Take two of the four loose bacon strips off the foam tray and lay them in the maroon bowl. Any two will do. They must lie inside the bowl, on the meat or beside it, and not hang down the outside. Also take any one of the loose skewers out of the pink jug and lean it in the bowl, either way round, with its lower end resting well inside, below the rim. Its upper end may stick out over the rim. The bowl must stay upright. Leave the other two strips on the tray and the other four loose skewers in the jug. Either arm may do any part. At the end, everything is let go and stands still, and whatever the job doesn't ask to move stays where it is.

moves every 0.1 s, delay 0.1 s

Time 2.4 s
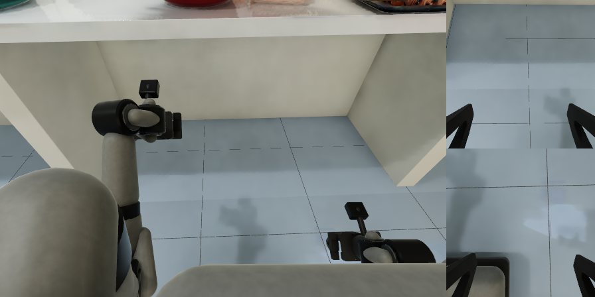C545 R582661317502589546600498500089e573599218 L450596374497570571600500504089e453597274

R496495489 L498486499496498501500
R497475486496500501500 L502473500499501500500
R496473489497499501500e507466496 L502474498497499500500
R496461489498499501500e508463493 L502464500501501500500
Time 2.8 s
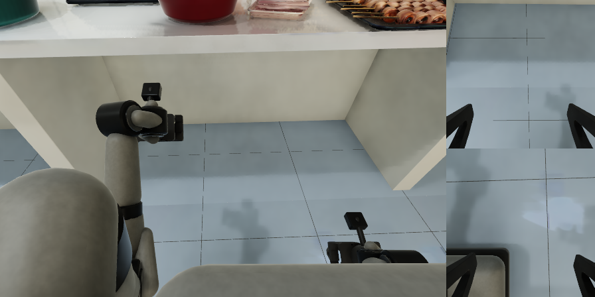C545 R586669306502590543600498499089e576602208 L456603367498572570600500503089e457601268

R498475489497499501500 L501473499499500500500
R498485495 L500482498495498500500
R497473491497500501500 L502472500499500500500
R498472492 L502476499498500500500
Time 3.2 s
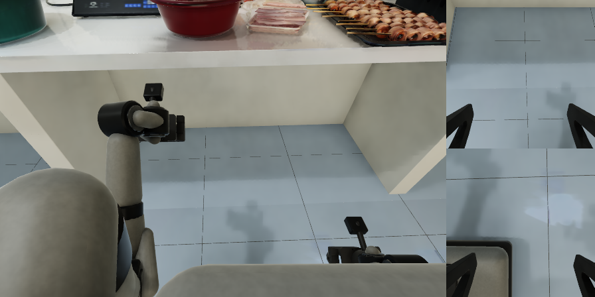C545 R584668310501592540600499499089e576597215 L456600376499572569600500501089e456598277

R498481500 L499483498495498501500
R497473492498500500500 L502472500499500500500
R498473492 L501475499498499500500
R499482500 L499482499495497501500
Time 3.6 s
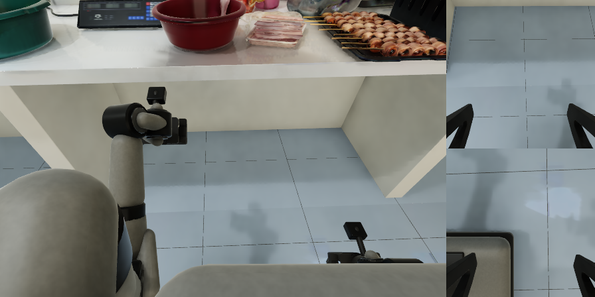C545 R585670304503592538600498496089e575599210 L459603374501573568600500498089e457600275

R497473492497499501500 L503473500499500500500
R499472492 L502475499498500500500
R498481500 L499482498496498500500
R496473492498500501500 L502473500499500500500
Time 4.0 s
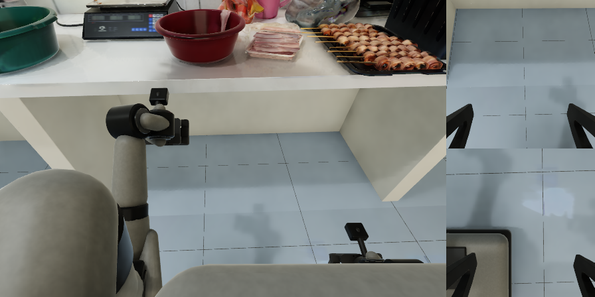C546 R586677303501593537600499499089e579602210 L460610371499576566600500501089e459603272

R498472492 L502475499498500500500
R497481500e505468502 L501483499496499501500
R496473491498499501500e505466498 L502473500499500500500
R498473492 L502473499499500500500
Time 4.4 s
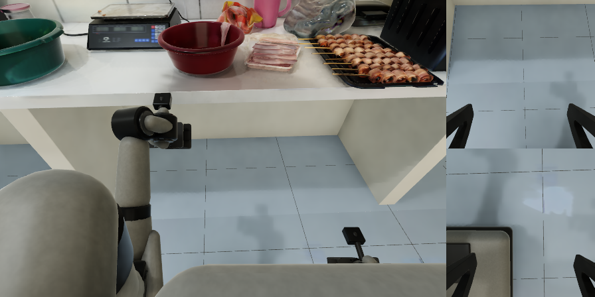C546 R587678298502594534600499498089e579600208 L462611370500577564600500500089e460602271

R498482500 L500482499496499500500
R495473491497500501500 L502474500499500500500
R498472493 L503472499497499500500
R498458494499500501500 L504461501502502500500
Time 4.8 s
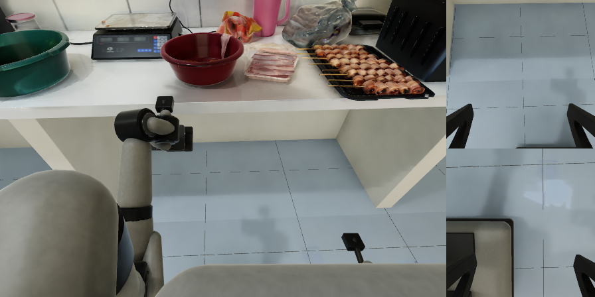C545 R585676298502595532600498499089e578597210 L461610371501578563600500499089e459600272

R497473492 L503473500499501500500
R497483498 L501482499495498501500
R495474490497499501500 L503473500499501500500
R499473492 L502473500499500500500
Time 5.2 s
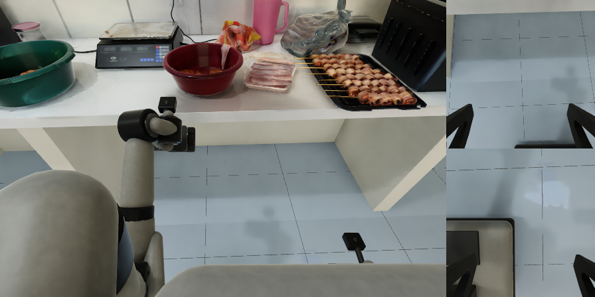C545 R588678296501595531600499499089e582597209 L465612370501579562600500499089e463600271

R498482500 L500481499495498501500
R496496497 L504479498494500501500
R498495499 L507467499500505500500
R498493502 L503472498498502501500
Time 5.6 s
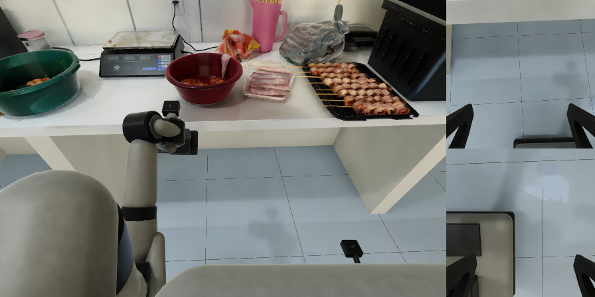C545 R584688292501596529600499499089e578602208 L463619368502580560600500497089e459604269

R498494501 L504471499497503501500
R497498501 L506477499497503500500
R498501499 L506470500500506501500
R498502500 L510465499501509501500
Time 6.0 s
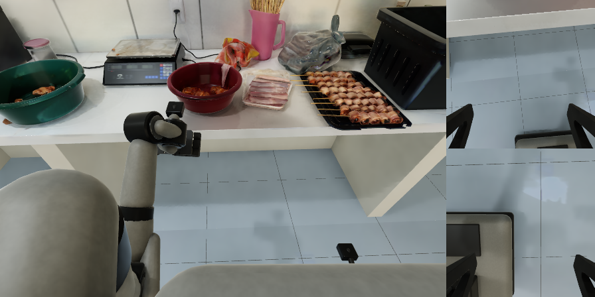C546 R585695293502596529600499499089e579602212 L467619368505581558600500491089e456603271

R499504500 L513462499502512500500
R498504499 L515461499503514499500
R499506500 L513463499503515501500
R499507499 L508475500502510502500
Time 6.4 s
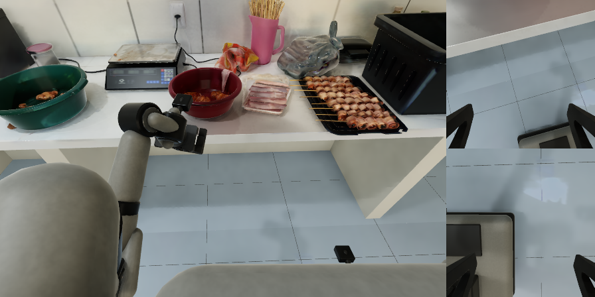C545 R586702293501596529600499500089e579606213 L474614366518580558596498473089e448601271

R499505498 L507476501503510501500
R499502500 L510476499503511500500
L511474500503511499500
L507482502502506499500
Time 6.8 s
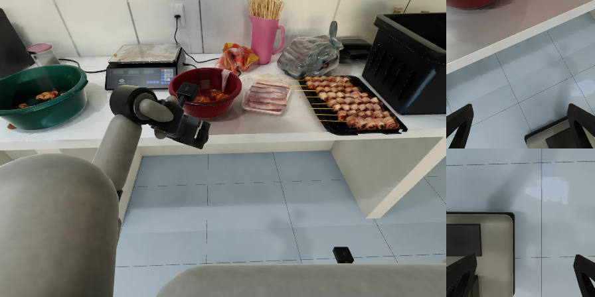C545 R585704293501596529600499500089e579607213 L478606365525579556591500458089e439594274

L506487501502506499500
L508487500501507499500
L506485501502506499500e493489505
L505486502502504499500e495491504
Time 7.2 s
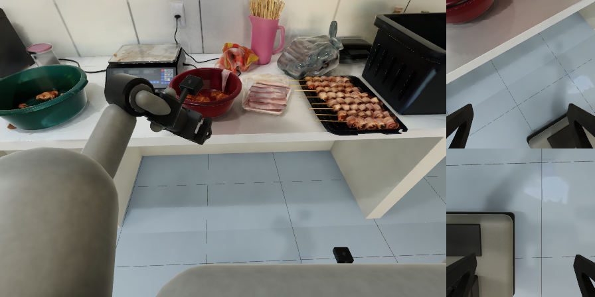C545 R585704293501596529600499500089e579607214 L482600364533577554586499448089e435589276

L503490502501503500500
L502490502501503500500
L503490503502503499500
L504491502502503499500
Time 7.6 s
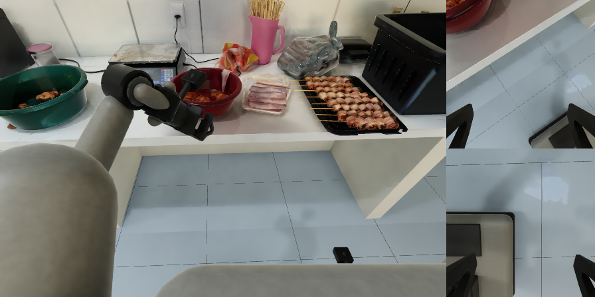C545 R585704293501596529600499500089e579607214 L482597364535577554584501445089e432586277

L504492501501503499500
L503493501e493490502
L502495502e494492501
L498497504
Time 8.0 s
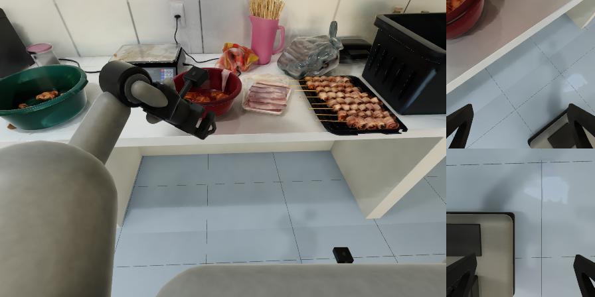C545 R585704293501596529600499500089e579607214 L484596364538576553581500442089e430584277

L498497504
L499497503
L499497503
L500497503
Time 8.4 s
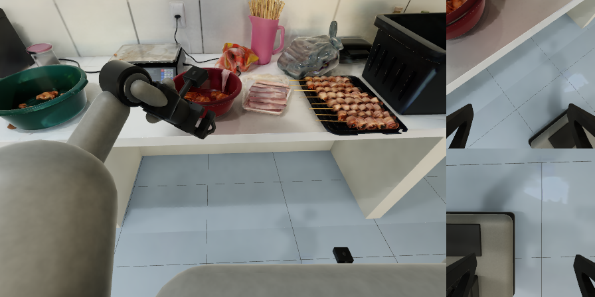C545 R585704293501596529600499500089e579607214 L484596364537576553582500442089e430583277

L500498502
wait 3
B504502497
B509503494
B514505492
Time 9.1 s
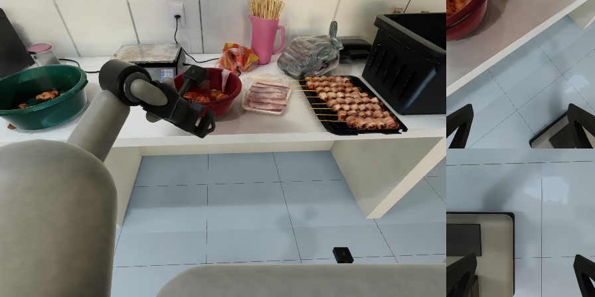C545 R585704293501596529600499500089e579607214 L483595365537576553582501443089e430583278

B517506491
B518506490
B518506490
B518506491
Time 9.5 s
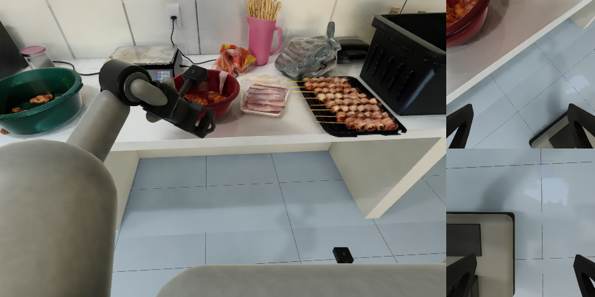C546 R584702292501596529600499499089e577604213 L482593365537576553582501442089e428580278

B518506491
B518507491
B518507490
B518507490
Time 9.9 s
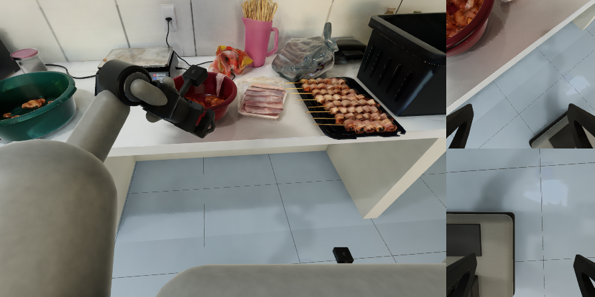C545 R587700294501596529600499499089e580602215 L485591367537576553581501442089e431578280

B518507490
B518506491
B518506491
B518506491
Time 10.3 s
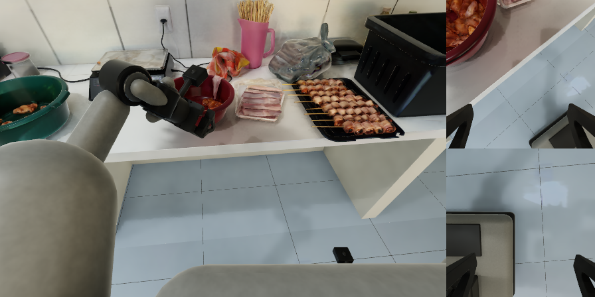C545 R587701290501596529600499499089e580603211 L485592363537576553582501442089e431579276

B518506490
B518507490
B518507490
B518507491
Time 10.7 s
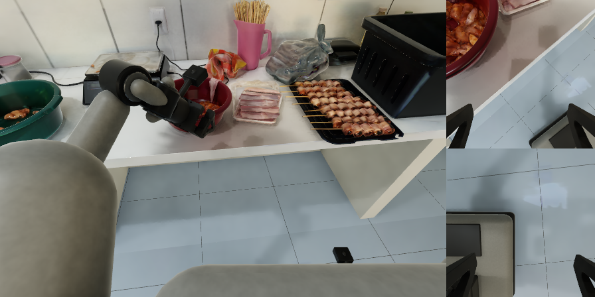C546 R589701293501596529600499499089e582603214 L488592366537576553581501442089e433579279

B518507491
B518506491
B518506490
B519506490
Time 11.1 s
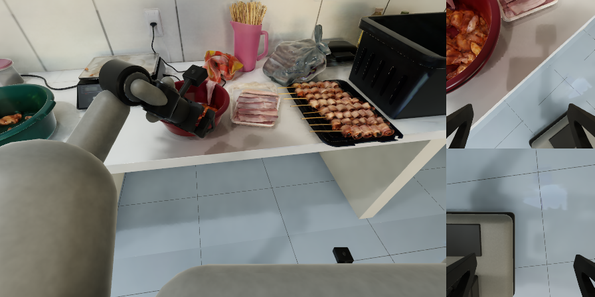C546 R582700291501596529600499500089e575602212 L480591363537576553582501443089e426578276

B519507490
B518507490
B518507491
B518507491
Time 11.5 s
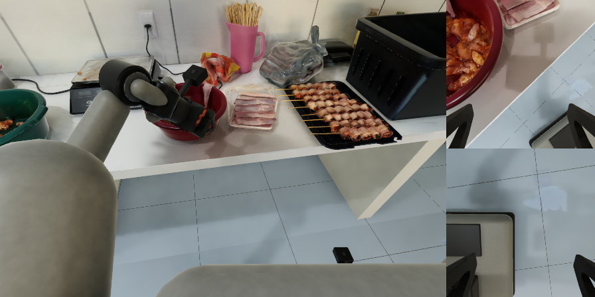C545 R585700293501596529600499499089e578603214 L484591367538576553581501442089e430579280

B518506491
B518506490
B518506490
B518507490
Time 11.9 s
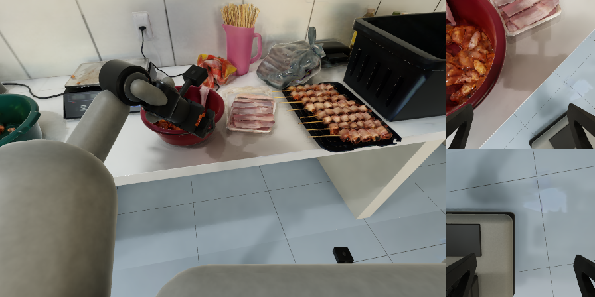C546 R585702293501596529600499500089e579604214 L483593365537576554582501443089e429580278

B518507491
B518507491
B518507491
B518506490
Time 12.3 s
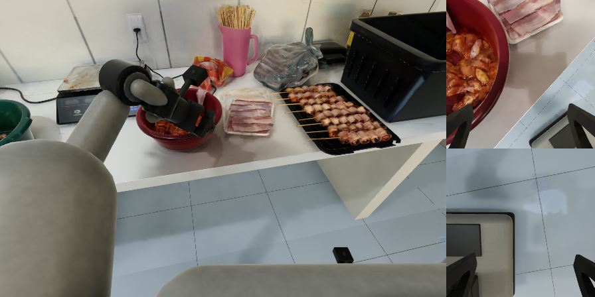C544 R585698297501596529600499500089e579601218 L482590369537576554582501443089e429577281

B518506490
B518506490
B518507491
B518507491
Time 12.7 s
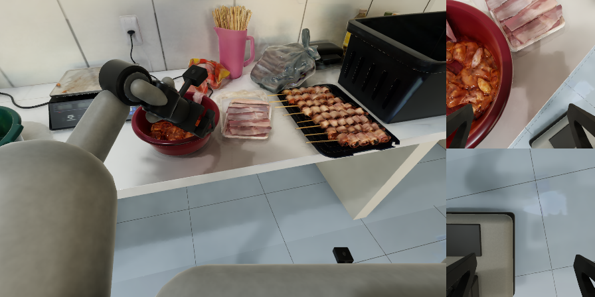C544 R584698297501596529600499500089e578601218 L482590369537576554582501443089e428577281

B518507491
B518507490
B518506490
B518506490
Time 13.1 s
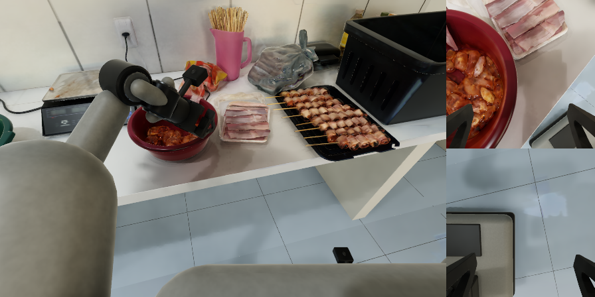C546 R586702295501596529600499500089e580605215 L484593366537576554582501443089e430581279

B518506490
B518507491
B518507491
B518507491
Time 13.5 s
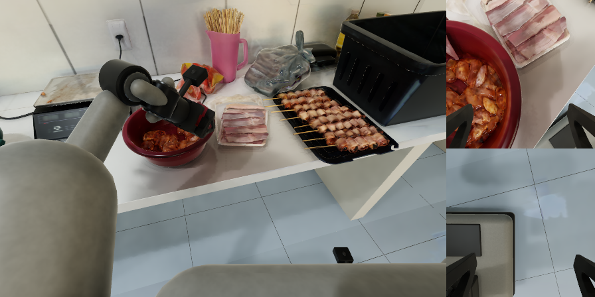C545 R586701294501596529600499499089e579604215 L485592367537576553581501442089e431580280

B518507490
B518506490
B518506490
B518506491
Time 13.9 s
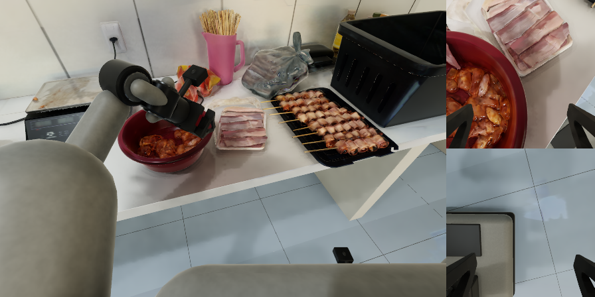C545 R583701298501596529600499499089e576603219 L481592371537576553581501442089e427579284

B518507491
B518507491
B518507491
B518507490
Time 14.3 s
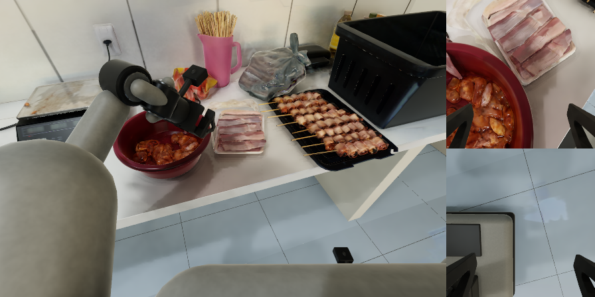C546 R587702291501596529600499500089e581604212 L485593363537576553582501443089e432580275

B518507490
B517507490
B517506491
B517506491
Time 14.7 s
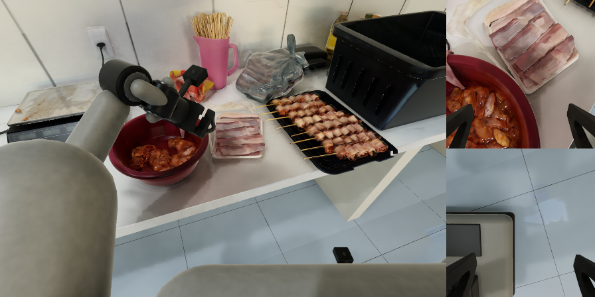C545 R584703296501596529600499499089e577605216 L483594368538576553581501442089e429581281

B513505493
B509504496
hold
hold
